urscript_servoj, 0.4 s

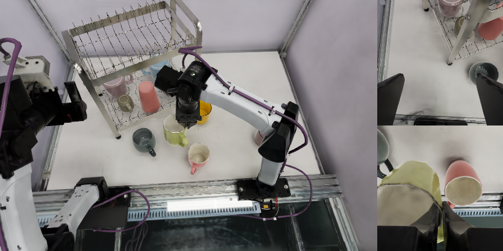R joints 56 105 109 -86 11 59, 195 -21 216, 25 2 -97, -6 -100 -4, 6. L joints 1 48 86 -70 0 0, 188 314 367, 85 4 -52, 4 -100 0, 90. Camera -155 -4 857, 47 -3 -88, -6 -100 0
servoj([0.9811, 1.8243, 1.9003, -1.5027, 0.1913, 1.0234]) # right
rq_move(239) # right
servoj([0.0252, 0.8350, 1.4990, -1.2220, -0.0065, -0.0057]) # left
rq_move(2) # left

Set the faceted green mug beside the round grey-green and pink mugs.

servoj([1.1096, 1.9684, 1.7271, -1.3433, 0.3692, 1.5836]) # right
rq_move(255) # right
rq_move(0) # left
